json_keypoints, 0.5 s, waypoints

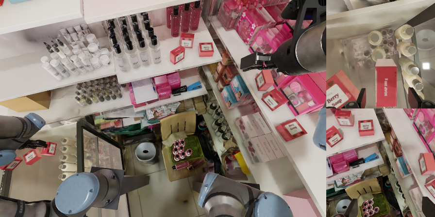R 374 -227 591, 48 1 -88, 2 -100 -1, 88. L 159 759 102, 1 0 -100, 16 -99 1, 62. Camera 77 2 937, 41 8 -91, 10 -99 -5
{"right": {"points": [316.8, -228.5, 696.1, 373.1, -173.0, 591.0, 375.2, -280.6, 590.4]}, "left": {"points": [158.2, 759.7, 222.1, 165.4, 718.9, 102.3, 152.5, 799.5, 101.9]}}

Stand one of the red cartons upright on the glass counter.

{"left": {"points": [157.5, 758.4, 161.9, 163.6, 720.1, 41.9, 151.3, 797.0, 42.0]}}
